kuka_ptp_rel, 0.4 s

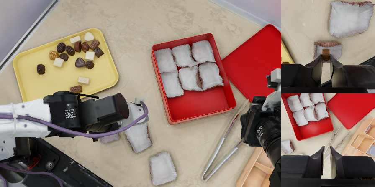R joints 20 84 77 -38 -6 -6, 361 -157 206, 61 32 -72, 46 -89 0, 13. L joints -44 77 43 -35 -1 -1, 182 135 42, 25 -22 -94, -67 -74 0, 19. Camera 153 -2 751, 22 14 -96, 53 -85 0

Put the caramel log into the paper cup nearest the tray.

R: GRIP(13.3)
L: PTP_REL {A1 0.09, A2 0.99, A3 -1.49, A4 2.49, A5 0.02, A6 0.09}
L: GRIP(13.9)
